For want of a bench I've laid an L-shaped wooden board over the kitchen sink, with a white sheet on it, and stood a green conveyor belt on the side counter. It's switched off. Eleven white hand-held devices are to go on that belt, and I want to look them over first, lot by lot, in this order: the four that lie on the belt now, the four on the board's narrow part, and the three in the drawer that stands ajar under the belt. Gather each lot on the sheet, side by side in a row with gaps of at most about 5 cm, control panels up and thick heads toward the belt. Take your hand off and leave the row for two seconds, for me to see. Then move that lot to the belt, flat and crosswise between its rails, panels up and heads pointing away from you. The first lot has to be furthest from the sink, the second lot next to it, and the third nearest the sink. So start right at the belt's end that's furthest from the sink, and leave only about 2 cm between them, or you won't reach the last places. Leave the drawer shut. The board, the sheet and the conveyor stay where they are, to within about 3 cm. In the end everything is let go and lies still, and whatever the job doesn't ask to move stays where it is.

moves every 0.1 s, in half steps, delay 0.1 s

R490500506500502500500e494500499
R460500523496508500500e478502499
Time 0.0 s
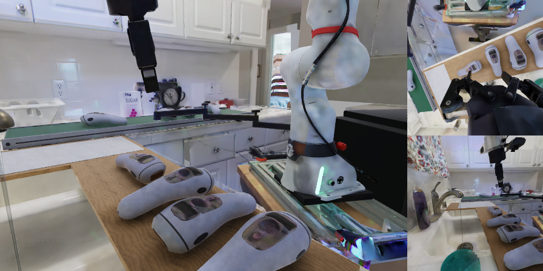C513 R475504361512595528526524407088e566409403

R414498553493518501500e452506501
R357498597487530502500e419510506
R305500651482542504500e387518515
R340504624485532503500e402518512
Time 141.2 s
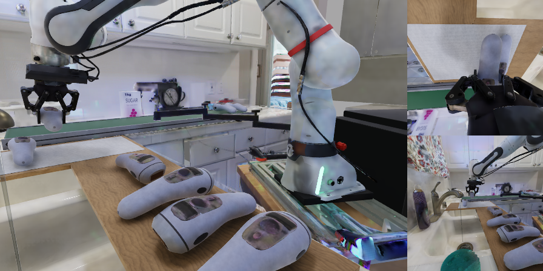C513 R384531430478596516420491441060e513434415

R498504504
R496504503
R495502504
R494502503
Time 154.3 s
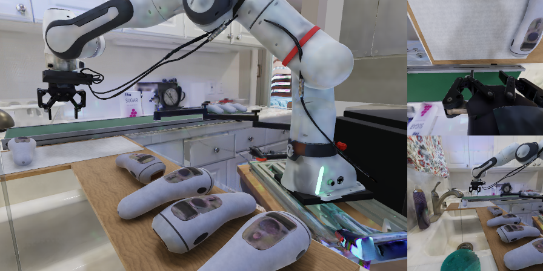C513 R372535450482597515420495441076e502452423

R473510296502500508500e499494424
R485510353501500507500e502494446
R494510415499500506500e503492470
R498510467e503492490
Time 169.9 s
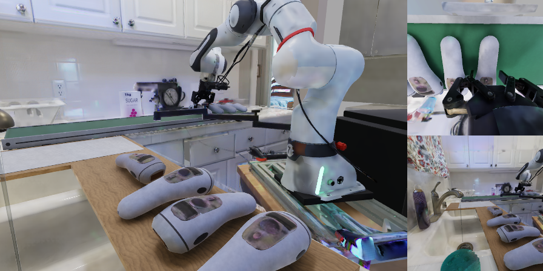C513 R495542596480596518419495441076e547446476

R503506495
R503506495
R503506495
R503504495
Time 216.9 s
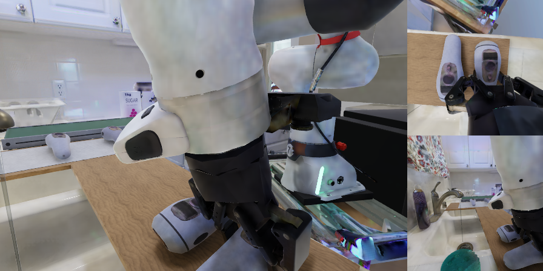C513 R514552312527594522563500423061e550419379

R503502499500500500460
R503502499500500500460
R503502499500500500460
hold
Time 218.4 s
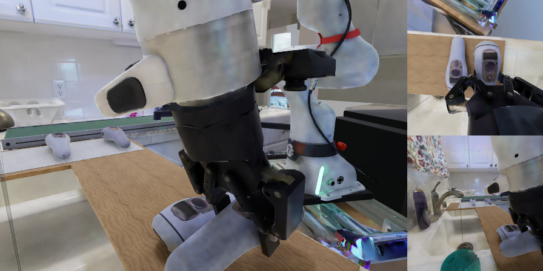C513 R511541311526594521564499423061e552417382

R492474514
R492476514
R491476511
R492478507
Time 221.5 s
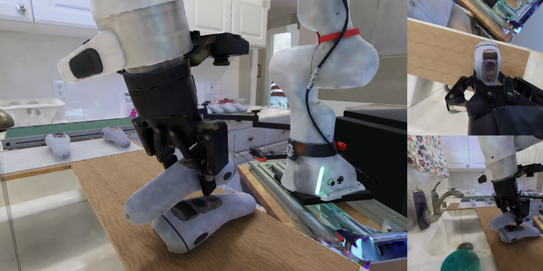C513 R494536331521594528578501437061e552414389

R456486588498476499490
R457486582497478501490
R456488581496476500490
R451490580495476502490
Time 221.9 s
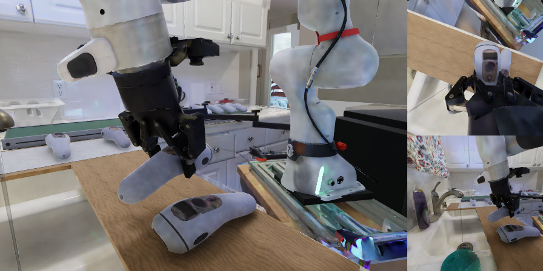C513 R485535345519593531585501447061e552413393

R452490579495476502490
R451492580495476502490
R451490580495476502490
R452490574495476502490
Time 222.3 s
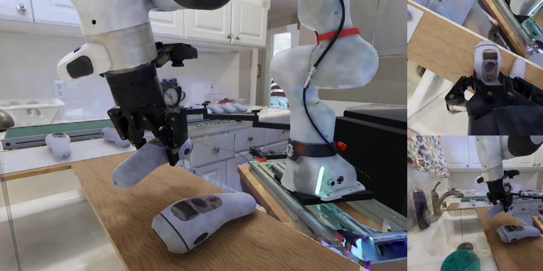C513 R477535357515593533590500457061e552413396

R451490576496476503490
R450492578496474503490
R452492574496476503490
R451492576495476502490
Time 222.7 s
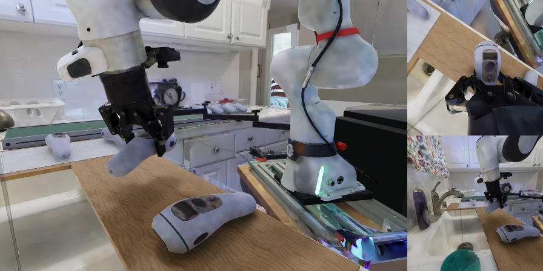C513 R470535367512593535594500466061e551412398

R449490577495476502490
R450490575495476502490
R449490577495474502490
R447492576496474503490
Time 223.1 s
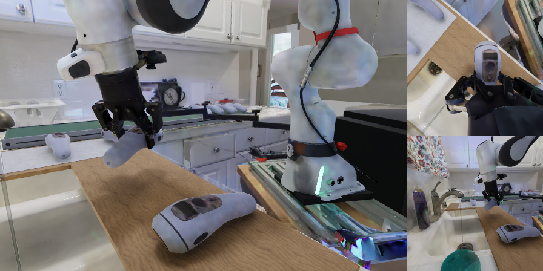C513 R462535379509593535597500476061e550412400

R449492572496476503490
R445492570496476503490
R439494569496474503490
R437494565497474501490
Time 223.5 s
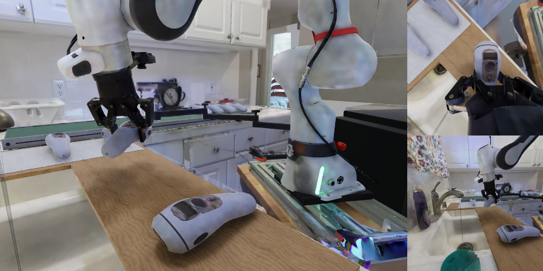C513 R454534390505593535599500487061e549412402

R427496562497474501490
R416496557499476502490
R408494550499476502490
R397492542499476502490
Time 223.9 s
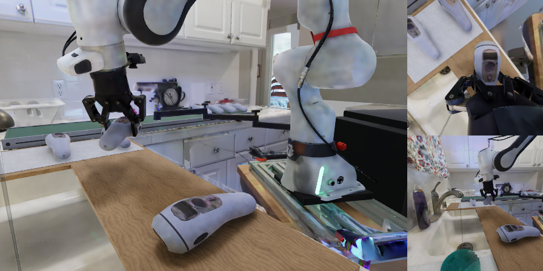C513 R445533401500594534600499500061e546413403

R390492533501474503490
R390492526499476502490
R386492520499476502490
R385494514497476501490
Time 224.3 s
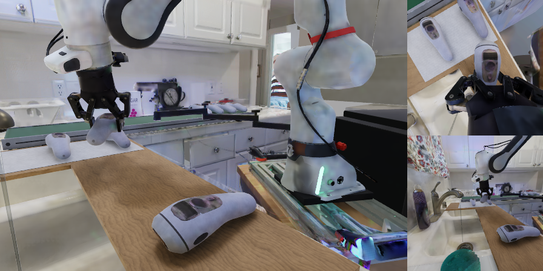C513 R432532407496594535599500512061e540416402

R387492511497478501490
R382492511497478501490
R381492510497476501490
R382492506497476501490
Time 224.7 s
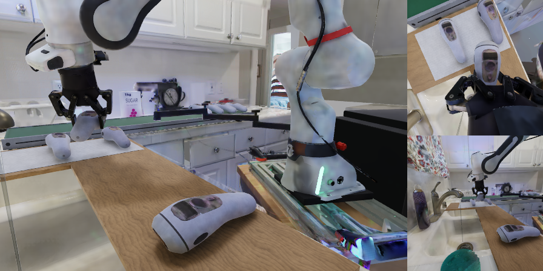C513 R419531410493594535597499523061e532420400

R381492505497476501490
R379492504496476503490
R383492504496478503490
R381490505497478501490
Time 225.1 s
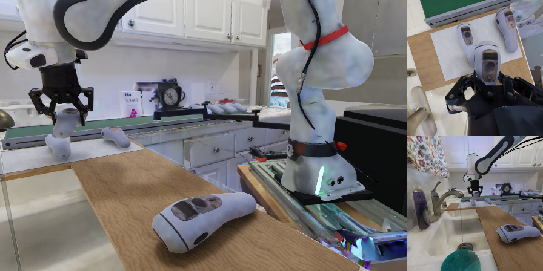C513 R406530412489594534595499533061e525425399

R381490505497476501490
R383490504497476501490
R385496505498476499490
R385500505496476498490
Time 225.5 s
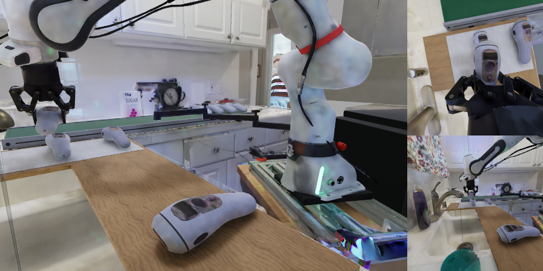C513 R390528415484593532590500544061e515433399

R389502503496478498490
R392522505496478498490
R399540506498478499490
R407550503498478499490
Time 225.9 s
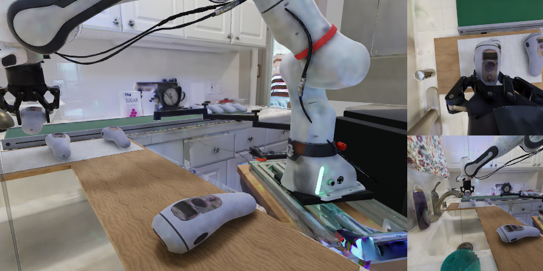C513 R377530418481594530585500553061e507443401

R424564501498484499490
R439566498496490500490
R453562495496494500490
R461550492496494503490
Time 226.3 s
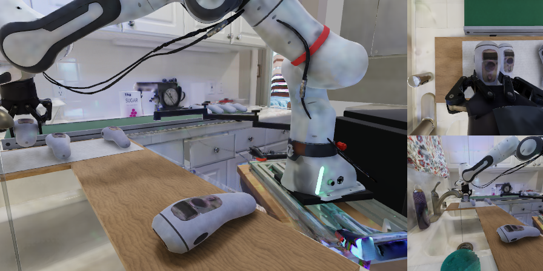C513 R371540421481594529582498557061e501453403

R467534489496494503490
R469524485495494504490
R472518485495496504490
R474516486495496504490
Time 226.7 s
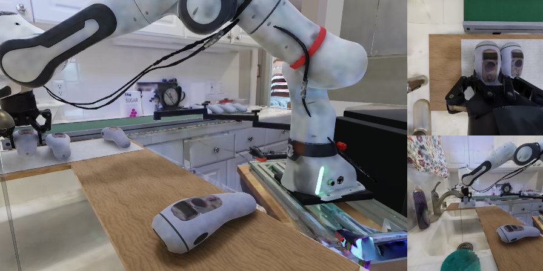C513 R369547422482594530582497558061e498459404

R475516486495496504490
R475514486495496504490
R476514485495496504490
R476514485494496506490
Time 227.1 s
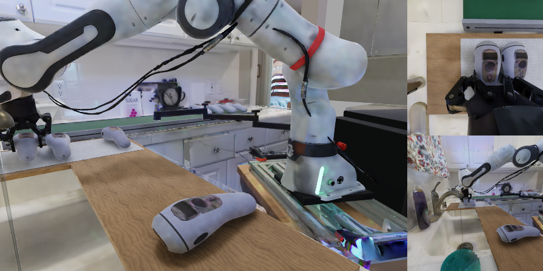C513 R368550423483594530582497557061e497461404

R477510483494496506490
R477506483495496504490
R480500482495496504490
R480498482495496504490
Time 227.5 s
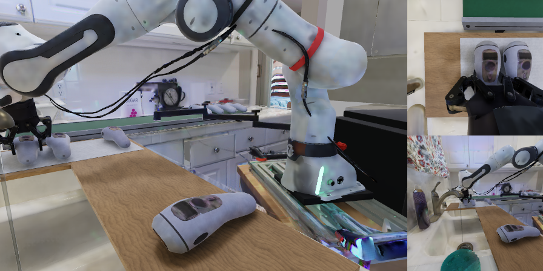C513 R368552423482594529582498558061e496463405

R483496481495496504490
R483496481495496504515
R484496484497496505515
R488498489498496504515
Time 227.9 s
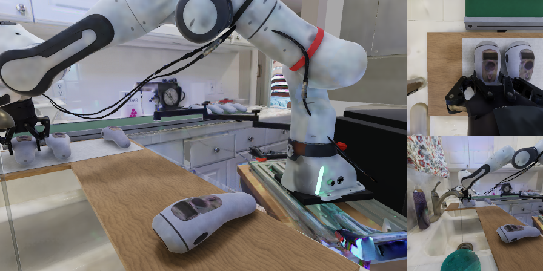C513 R366551421480594528581500558067e496463405

R495502493500498500508
R502508496
R504510500
R504510500
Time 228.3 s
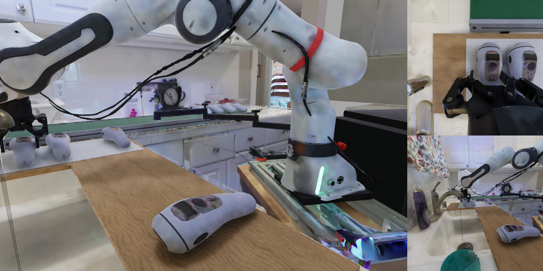C513 R365550421479594527581501559076e496464404

R504506500
hold
R504496502
R504494502
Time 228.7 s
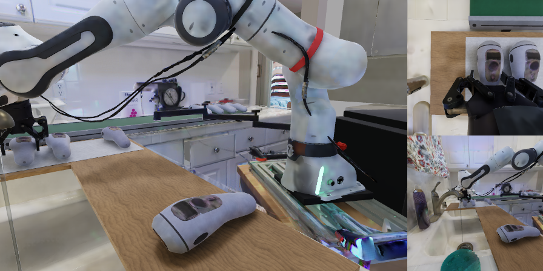C513 R365552420480594527580500559076e496465404

R504494502
R504496502
R505496503
R504498502
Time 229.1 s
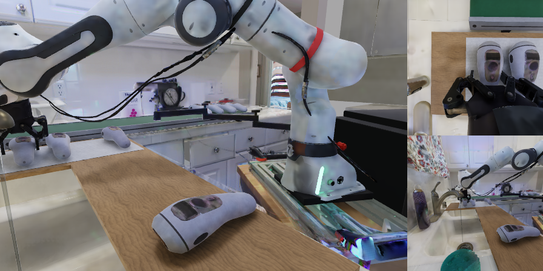C513 R365551421480594527580500559076e496465404

R504498500
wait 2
R504486497
R506472497
R524436481
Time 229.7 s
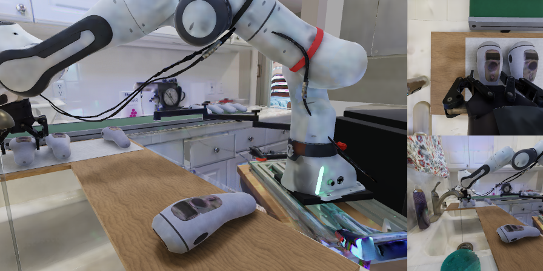C513 R365551421480594528581500559076e496464404

R541404468499502502500
R564408455496510500500
R585424449494518499500
R601456449492524498500
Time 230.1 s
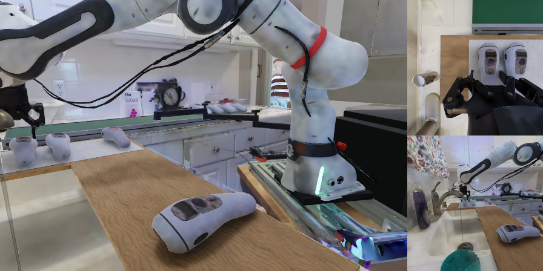C513 R368538415479594527582502557076e500456402

R609480451492528498500
R612498454492528498500
R612502454493528501500
R607502454492528502500
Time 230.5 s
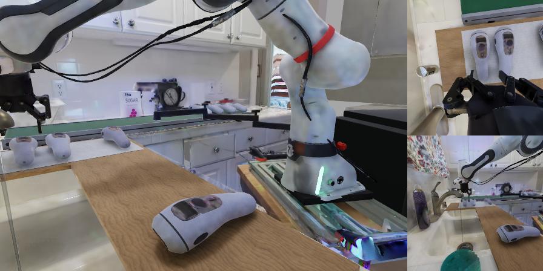C513 R378536408484595526588502548076e506445398

R604500452493528505500
R602498451493528505500
R601498453493528505500
R599496452493526505500
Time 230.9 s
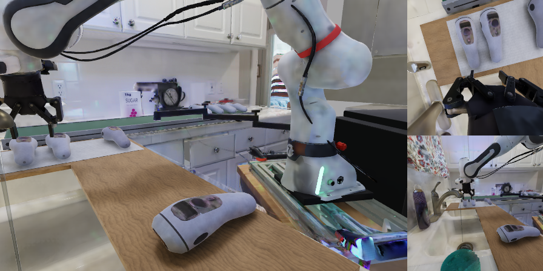C513 R391536400488596524594503534076e513437396

R597496453494526506500
R597496453494526506500
R597496453494526506500
R594496454496526507500
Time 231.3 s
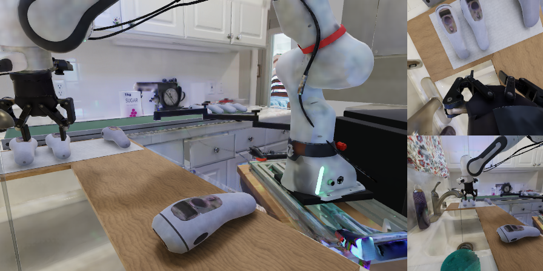C513 R404537393492597523598503521076e520430394

R594496454496526507500
R591496454496526507500
R591496454496526507500
R590496456498526508500
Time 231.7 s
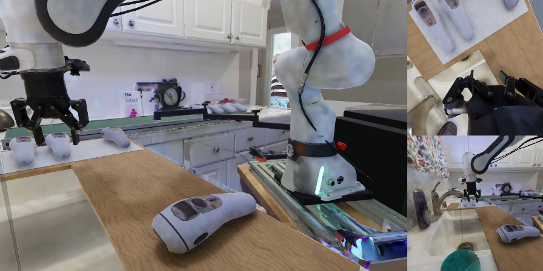C513 R416537385496598521600503507076e527425393

R590496456498526508500
R590496456498526508500
R590494456498526508500
R588494457498526508500
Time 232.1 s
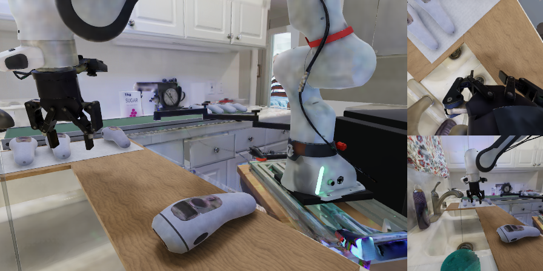C513 R428537377499598519600503493076e534421393

R588494457499524506500
R588494457499524506500
R590494456499526506500
R591494454500526504500
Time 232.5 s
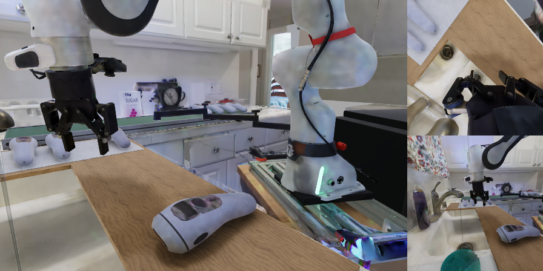C513 R440537369501598518598503479076e540417394

R591494454500526504500
R593494455498526504500
R592492457498526504500
R593492455499526502500
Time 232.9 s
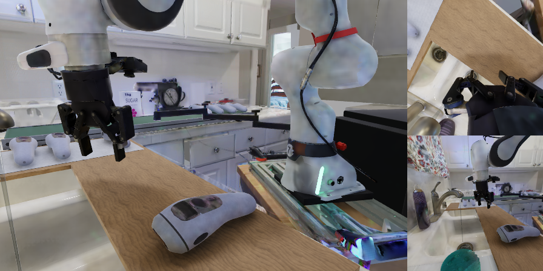C513 R453537361503599517593503465076e546415396

R593492455499528502500
R594492454499528502500
R594494454497528501500
R594494454497528501500
